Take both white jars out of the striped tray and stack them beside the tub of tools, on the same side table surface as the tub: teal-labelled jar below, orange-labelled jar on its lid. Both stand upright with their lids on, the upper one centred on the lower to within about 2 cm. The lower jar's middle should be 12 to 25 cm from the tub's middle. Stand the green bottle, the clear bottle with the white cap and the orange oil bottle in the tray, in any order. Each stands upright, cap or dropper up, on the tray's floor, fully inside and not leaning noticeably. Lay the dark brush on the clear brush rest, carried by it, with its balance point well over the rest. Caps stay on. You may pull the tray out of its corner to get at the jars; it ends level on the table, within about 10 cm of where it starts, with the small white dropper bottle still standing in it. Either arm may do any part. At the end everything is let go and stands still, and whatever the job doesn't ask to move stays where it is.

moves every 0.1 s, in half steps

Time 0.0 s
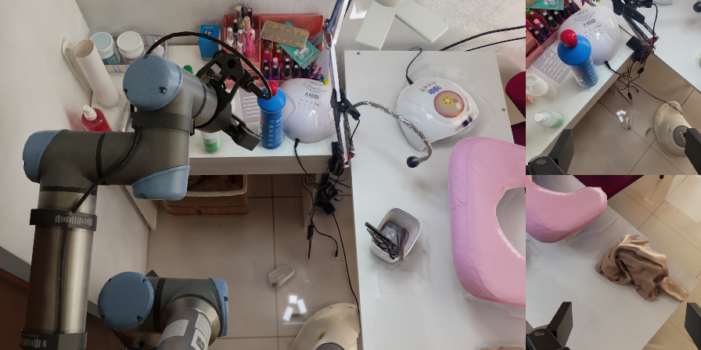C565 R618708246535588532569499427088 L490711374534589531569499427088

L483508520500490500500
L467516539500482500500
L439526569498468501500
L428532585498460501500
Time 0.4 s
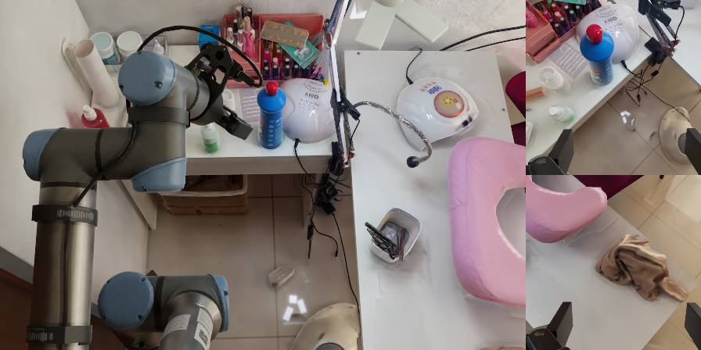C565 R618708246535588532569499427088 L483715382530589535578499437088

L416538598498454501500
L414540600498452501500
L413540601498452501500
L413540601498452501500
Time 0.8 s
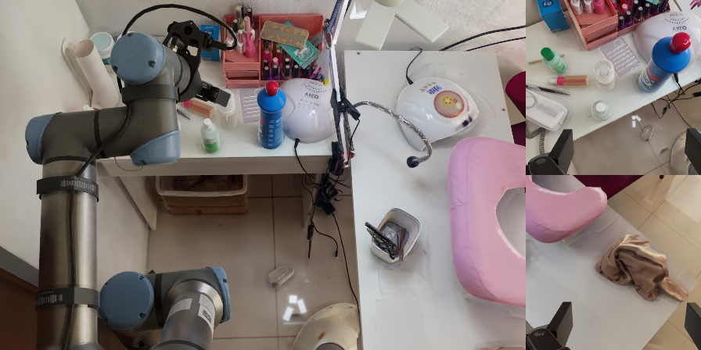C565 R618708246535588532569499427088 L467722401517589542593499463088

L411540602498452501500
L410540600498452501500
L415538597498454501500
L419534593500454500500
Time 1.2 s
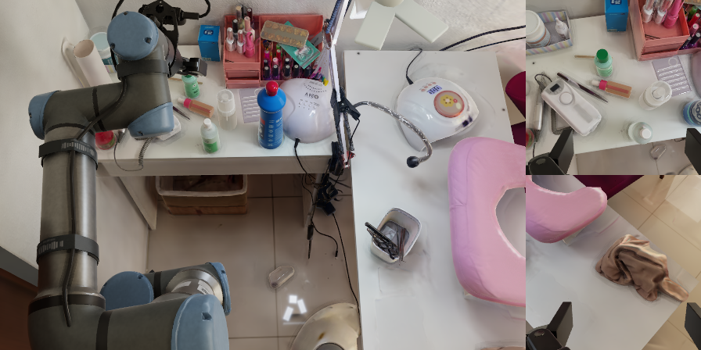C565 R618708246535588532569499427088 L451729419504590544600500493088

L434528575500464500500
L446522559500470500500
L471510531498486501500
L488502514500494500500
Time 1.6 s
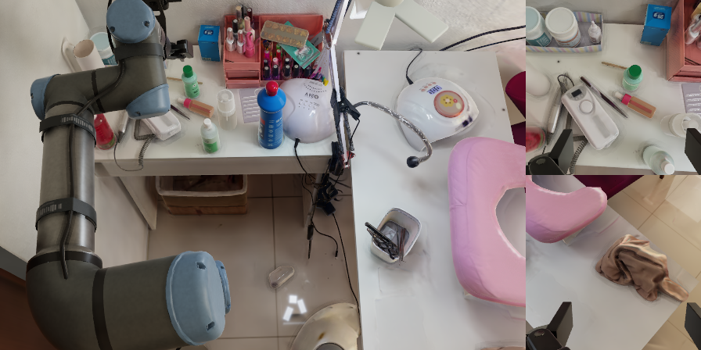C565 R618708246535588532569499427088 L443733428496590543600500509088

hold
hold
hold
hold
L484512526505486504500
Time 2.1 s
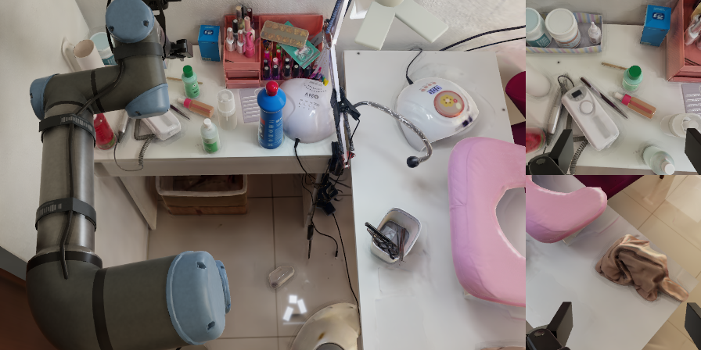C565 R618708246535588532569499427088 L443733428497590543600500509088

L469526552509474506500
L446550586511458509500
L434562603514450509500
L424572613517446510500
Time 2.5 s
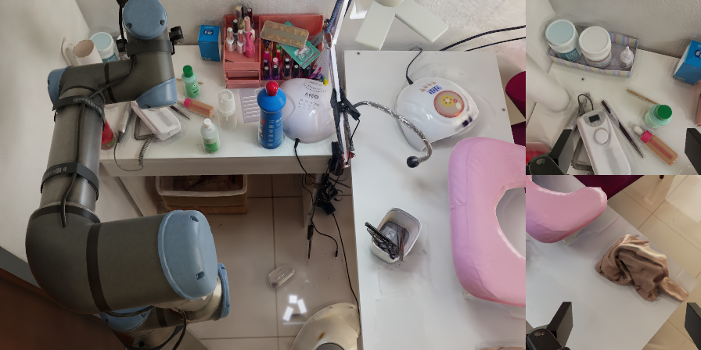C565 R618708246535588532569499427088 L433741444479585548593503536088

L421574612517446510500
L416578606514450509494
L414580602513452508494
L412584596513456508494
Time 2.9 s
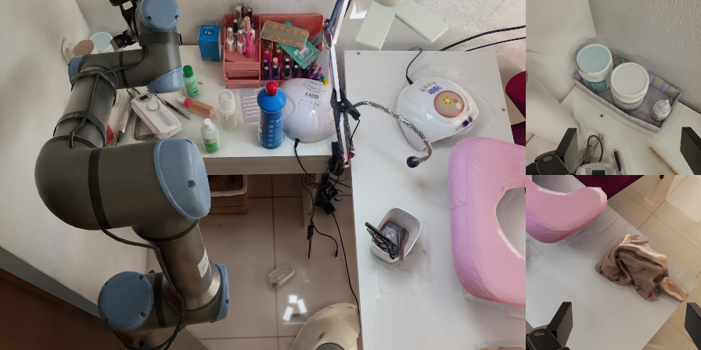C565 R618708246535588532569499427088 L417756464459579546577503564082

L408588594513458508500
L409590586512462506500
L409590579512466506500
L424576563509474506500
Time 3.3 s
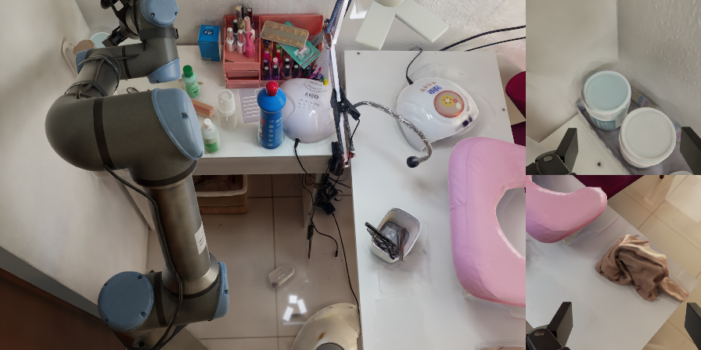C565 R618708246535588532569499427088 L401771479445573540560501580082

L438562550506478505500
L467534526501488502500
L485516511
hold
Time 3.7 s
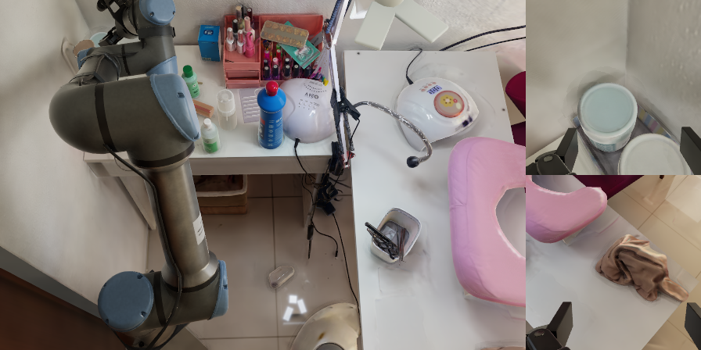C565 R618708246535588532569499427088 L395778484442572537554500584082

hold
hold
L480514503
L459530505
L448546506
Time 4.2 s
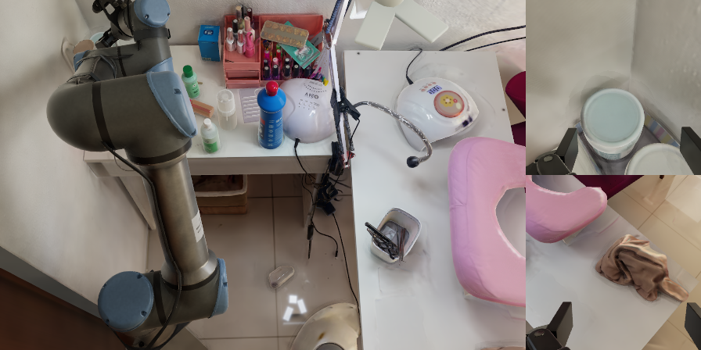C565 R618708246535588532569499427088 L391779484442572537554500584082

L452552505
L462552505
L469552508
L479542508
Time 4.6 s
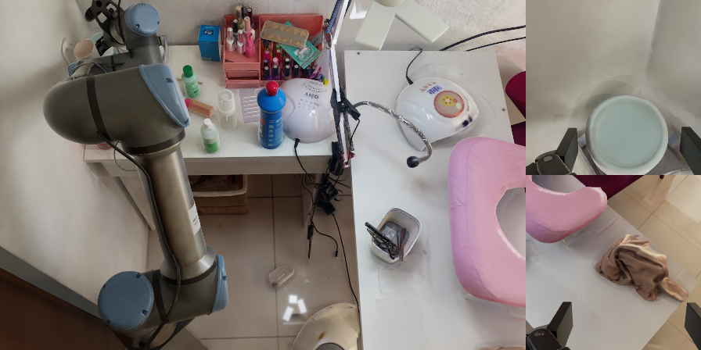C565 R618708246535588532569499427088 L383789485442572537554500584082

L484534509
L492520506500500500460
L495512504500500500460
L498504501500500500460
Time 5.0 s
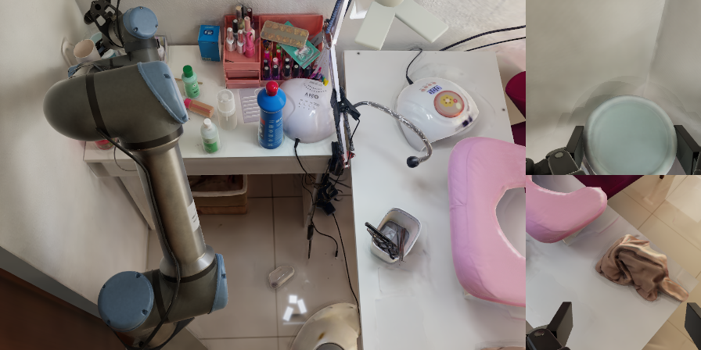C565 R618708246535588532569499427088 L382792486441572537554500584072

L500504500500500500460
L500504500500500500460
L500504500500500500460
L502504499
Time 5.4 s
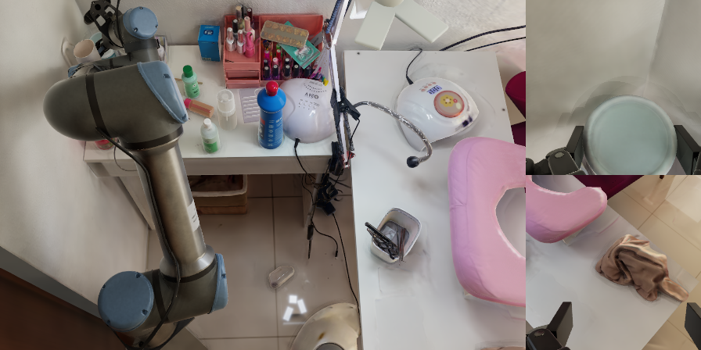C565 R618708246535588532569499427088 L382792487441572538554500584072

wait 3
L499472498
L499440498
L500398500
L500380503
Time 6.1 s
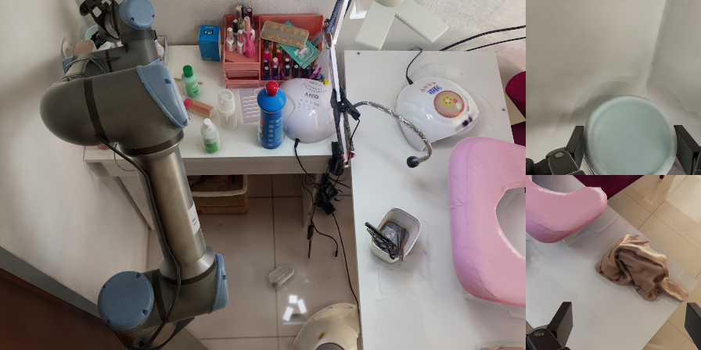C565 R618708246535588532569499427088 L382782486442572537554501584072

L504372499
L512376496
L564428476
L611480459503502500490
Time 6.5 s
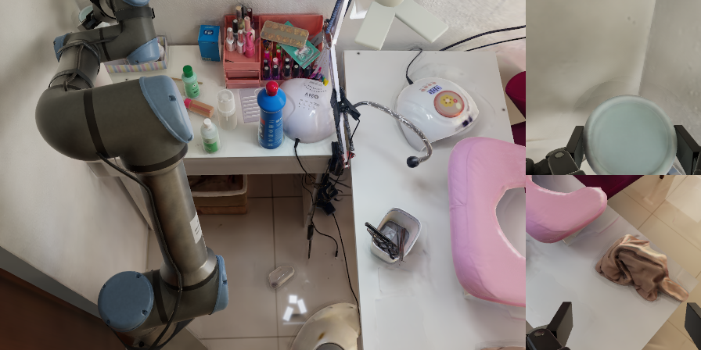C565 R618708246535588532569499427088 L388765484442572537554500584072

L643504438500516500490
L637486433503528500490
L628458421501546502490
L620442417503554500490
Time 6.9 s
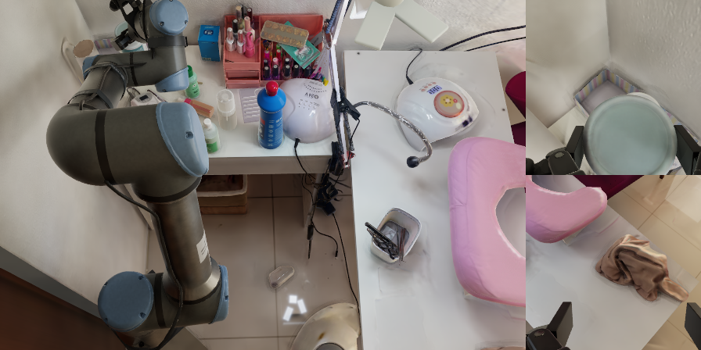C565 R618708246535588532569499427088 L413763471450572548570500571072

L615428414500562500490
L615428414502564499490
L617428412500564500490
L616428411503564500490
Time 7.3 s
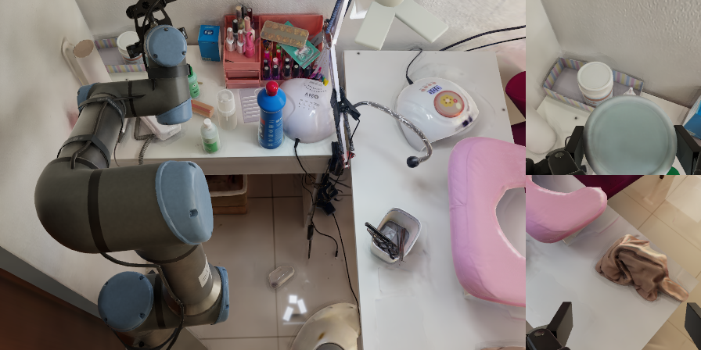C565 R618708246535588532569499427088 L434750455474572564593500538072

L615434409501562502490
L614440405503560500490
L613454398500556500490
L614464392502554499490
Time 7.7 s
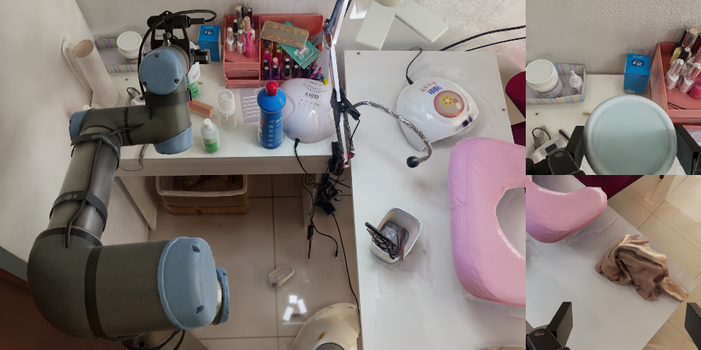C565 R618708246535588532569499427088 L452741439496572569600500505072

L610482386500548500490
L607492382500544500490
L602510379500536500490
L598518377502532499490
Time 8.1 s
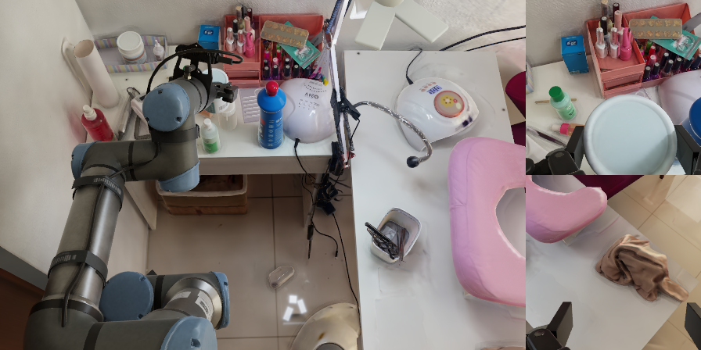C565 R618708246535588532569499427088 L474741415518572567597500474072

L593536376503524500490
L587542375501522502490
L581552377500518500490
L579550378500518500490
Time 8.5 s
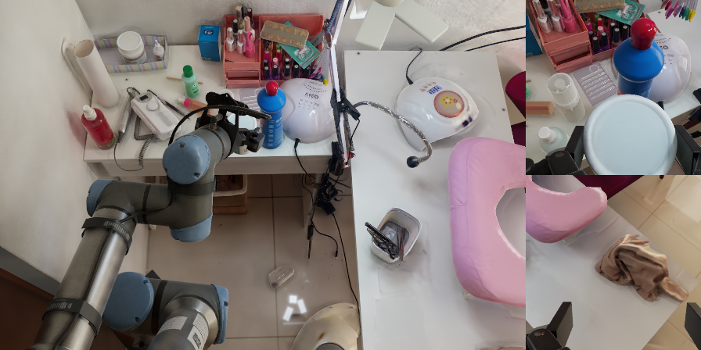C565 R618708246535588532569499427088 L490749392527572564592500461072

L582554378502516499490
L584552377503516500490
L588552379502516499490
L593550383500516500490
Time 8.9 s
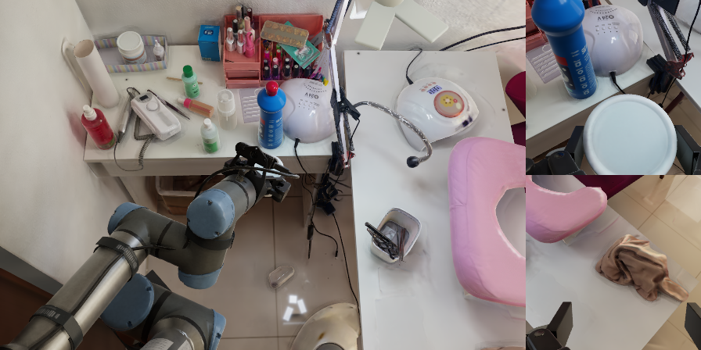C565 R618708246535588532569499427088 L506759370534572561588500452072

L599550388500516500490
L602548391500516500490
L607546395500516500490
L610544400500516500490
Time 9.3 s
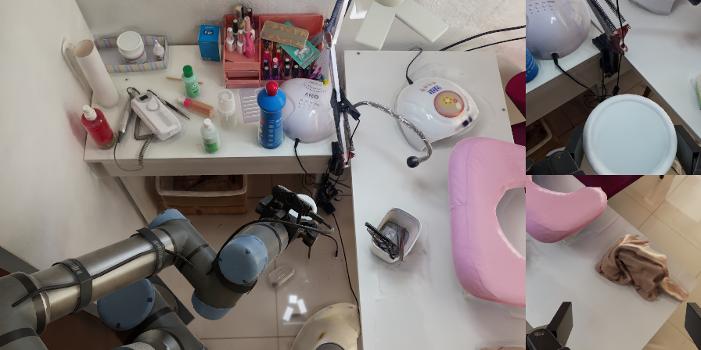C565 R618708246535588532569499427088 L525768350540572557582500443072

L618540404500516500490
L621540407500514500490
L626536411502514499490
L627536413502514499490
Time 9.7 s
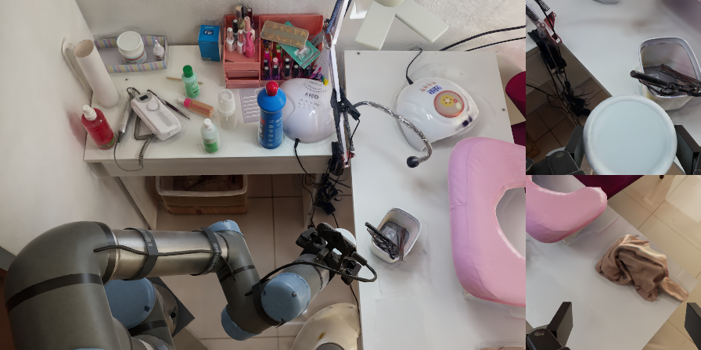C565 R618708246535588532569499427088 L545775335544572553577500436072

L628534414502516499490
L626536415500516500490
L626536415500516500490
L628534414499514498490
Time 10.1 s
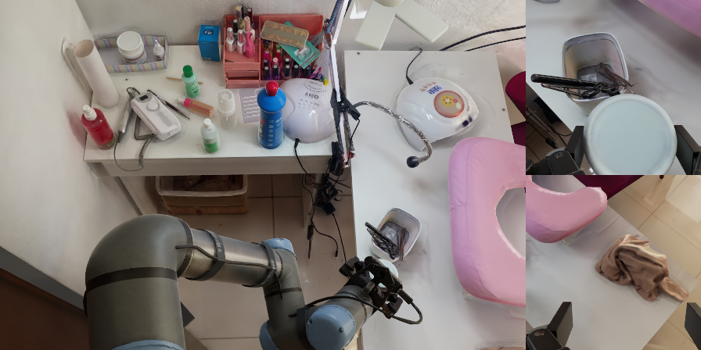C565 R618708246535588532569499427088 L571783317550572548569500428072

L612552423499512498490
L596570435500512500490
L555582463500508500490
L527578483
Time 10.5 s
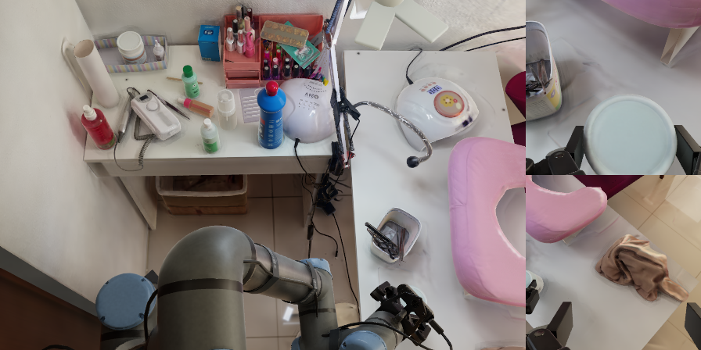C565 R618708246535588532569499427088 L586795307553572545564500423072

L503546498
L502518499
L502496499
L502496499
L502496499
L502496499
hold
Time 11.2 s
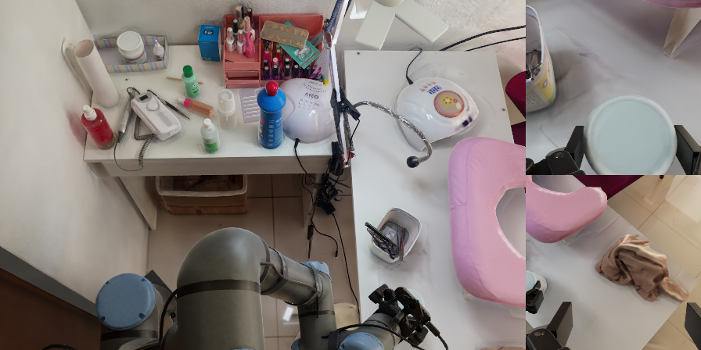C565 R618708246535588532569499427088 L587800307553572544564500423072

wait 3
L500502500
L500504500
hold
L500506500
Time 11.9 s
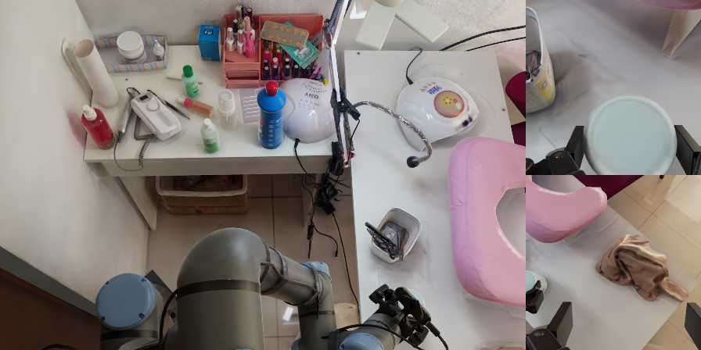C565 R618708246535588532569499427088 L587800307553572545564500423072

L500508500
L500508500
L497506500
L497506500
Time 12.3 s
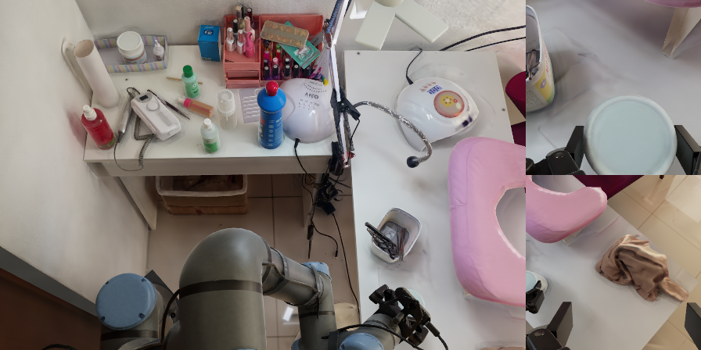C565 R618708246535588532569499427088 L587800307553572545564500423072

L497506500
L500508500
L500508500
L500508500
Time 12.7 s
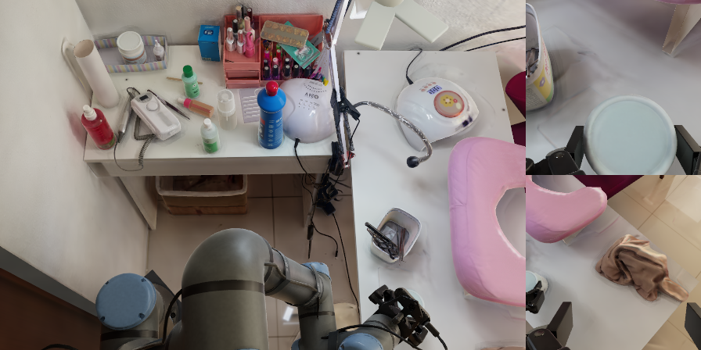C565 R618708246535588532569499427088 L587801307553572545564500423072

L498506501
L498506501
L497506500
L497508500
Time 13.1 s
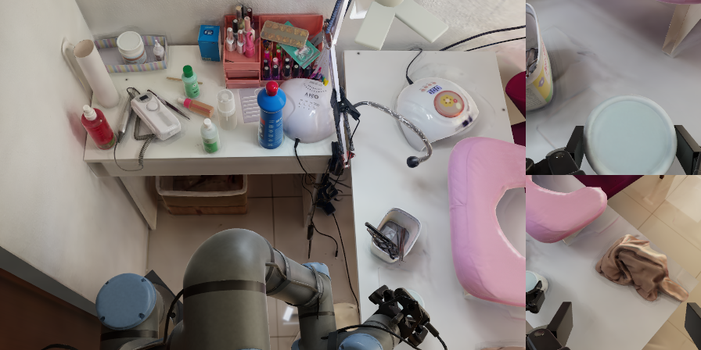C565 R618708246535588532569499427088 L587801307554572545564499423072

L497510500
L500500500
L500500500500500500490
L500498500
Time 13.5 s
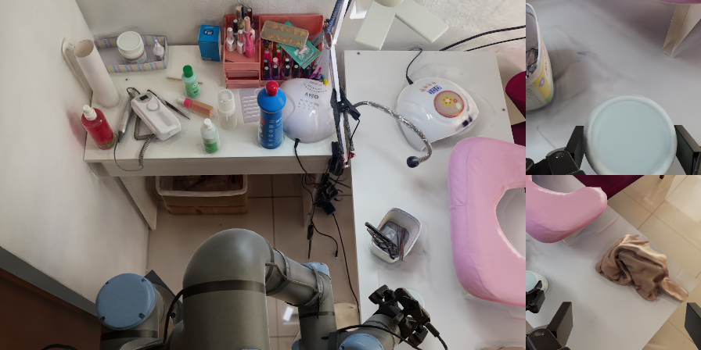C565 R618708246535588532569499427088 L587801307553572545564500423072

hold
L497502500500500500517
L497502500500500500517
L497502500500500500517
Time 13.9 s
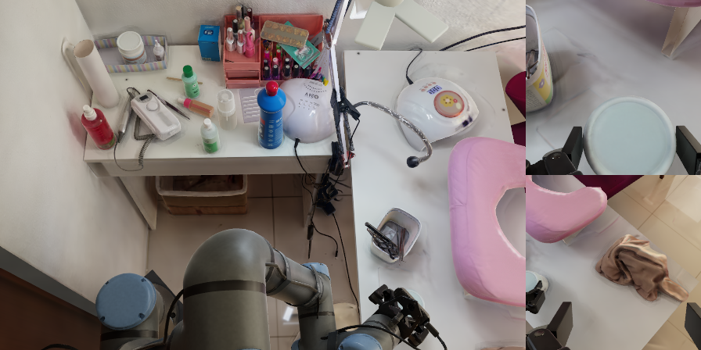C565 R618708246535588532569499427088 L587801307554571545564499423081

L499502498500500500513
L497502500
hold
hold
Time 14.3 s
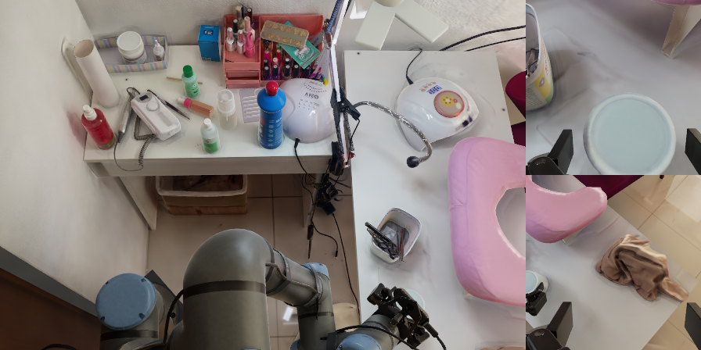C565 R618708246535588532569499427088 L587801306554571545564499423088

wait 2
L489476491
L475454479
L460430475500496500500
L451426481498492501500
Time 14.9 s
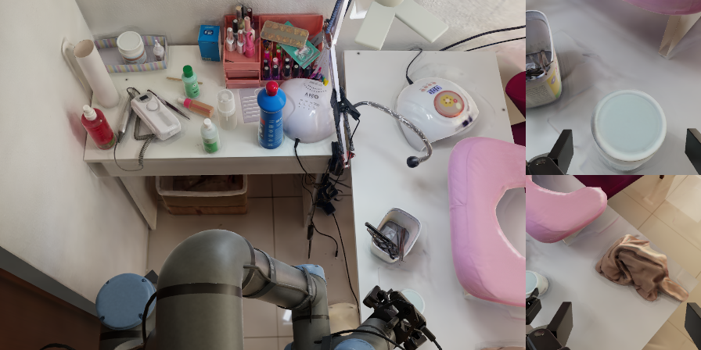C565 R618708246535588532569499427088 L582793304553571545565499424088

L429432525496474501500
L412446562496456501500
L397458600493442500500
L396462605493438500500
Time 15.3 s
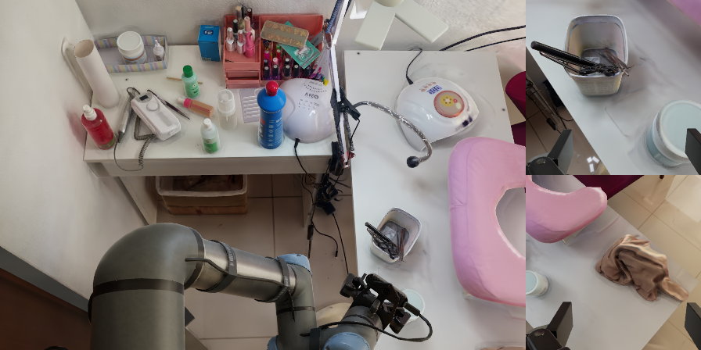C565 R618708246535588532569499427088 L566784315538574556584498445088

L394464612493436500500
L396464608494436502500
L394466609494438502500
L394466609493438500500
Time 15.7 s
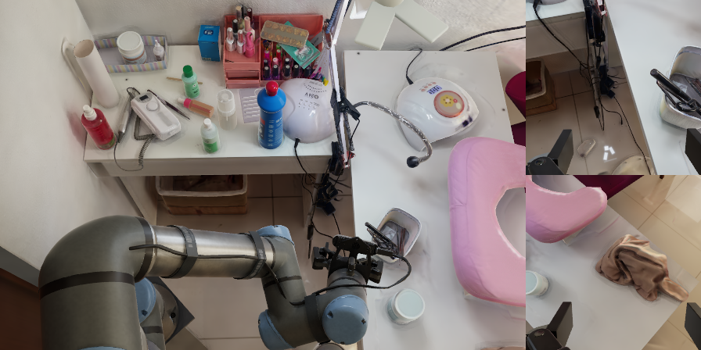C565 R618708246535588532569499427088 L546778335513577563599497483088

L394468609494442499500
L393468608494446499500
L393472608496452501493
L393474608496454501493
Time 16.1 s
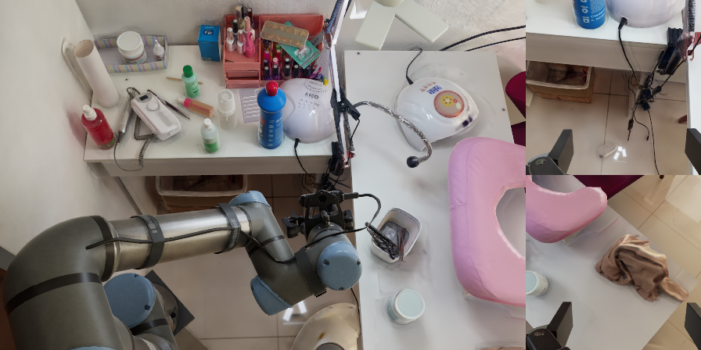C565 R618708246535588532569499427088 L526773356491579561598498517085

L393480608496460501494
L393480608494466499500
L392484606496472501500
L392486606497476500500
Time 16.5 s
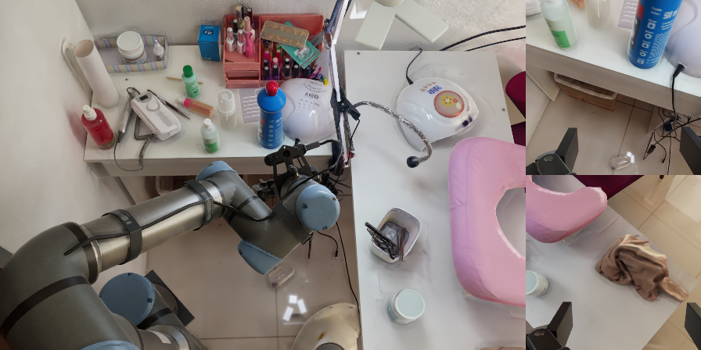C565 R618708246535588532569499427088 L506769376478580555593499538081

L392490606498480501500
L390492607499484498500
L392494606498488501500
L390494607500490500500
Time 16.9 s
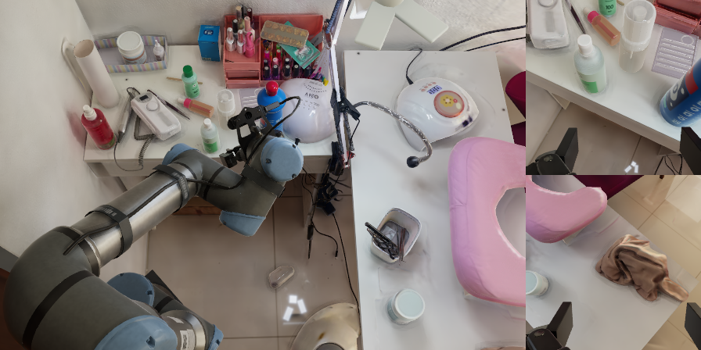C565 R618708246535588532569499427088 L486768395473581552588499547081

L393496608498490501500
L394498609499490498500
L395500611499490498500
L395502611500492500500
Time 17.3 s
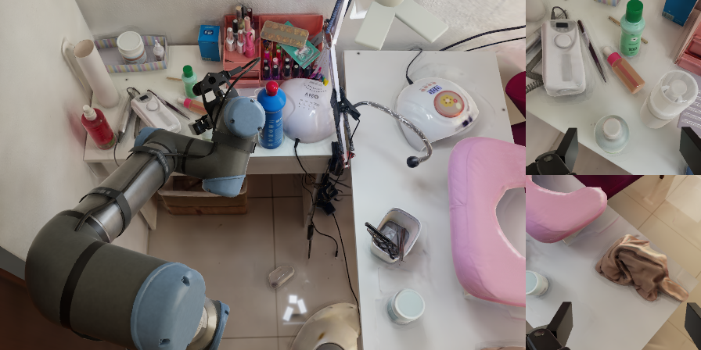C565 R618708246535588532569499427088 L469768413470581550585499552081

L395504611498492501500
L395508611498494501500
L396510613500494500500
L398512614500494500500
